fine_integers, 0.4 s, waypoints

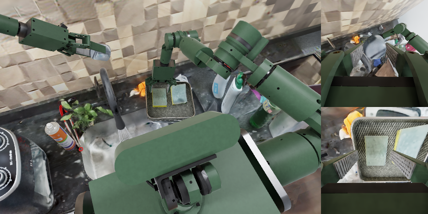R 595 -164 119, 6 9 -99, -29 -95 -11, 79. L 579 64 494, 8 -72 -69, -49 -63 60, 53. Base. Camera 17 53 1031, 46 -18 -87, -36 -93 0
59485,-16402,11938,-30062,4479,-729,7914,57923,6363,49428,22964,-5623,3456,5312,0,0,0

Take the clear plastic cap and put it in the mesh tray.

59480,-16393,11939,-30072,4468,-706,8024,47660,-3087,56597,18493,-5578,2825,4160,-4,0,-5
